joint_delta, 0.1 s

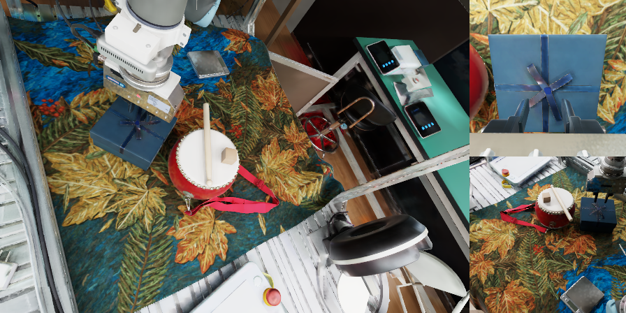R joints -35 -90 104 -104 -90 11, 455 -179 128, 0 0 -100, -71 -71 0, 35. Camera 772 -317 668, -24 50 -83, 38 84 40

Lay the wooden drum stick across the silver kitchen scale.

R519509484509498494501
